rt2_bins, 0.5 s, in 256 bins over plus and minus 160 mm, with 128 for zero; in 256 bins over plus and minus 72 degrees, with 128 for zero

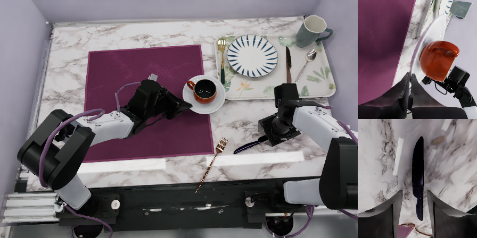R 224 -307 18, 8 -16 -98, -94 -35 -2, 45. L 324 -24 84, 52 -68 -52, 32 -41 86, 5. Camera -22 3 839, 36 0 -93, -2 -100 -1

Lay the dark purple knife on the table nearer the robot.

0 128 128 128 127 128 129 124 128 128 128 128 128 128 255
